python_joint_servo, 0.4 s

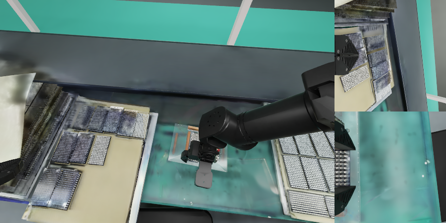R joints 51 -161 -24 -121 -13 -4 34, 331 -121 18, 0 -1 -100, 19 98 -1, 68. L joints 36 25 81 -146 25 65 -75, 265 453 232, 76 -31 -57, -37 -93 1, 0. Camera 163 -4 740, 50 1 -87, 1 -100 0
right.servo_j([0.897, -2.811, -0.420, -2.108, -0.224, -0.069, 0.592])
right.gripper.move(0.068)
left.servo_j([0.625, 0.430, 1.421, -2.547, 0.444, 1.138, -1.301])
left.gripper.move(0.000)

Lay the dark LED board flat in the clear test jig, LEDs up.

right.servo_j([0.932, -2.773, -0.445, -2.102, -0.193, -0.051, 0.623])
right.gripper.move(0.047)
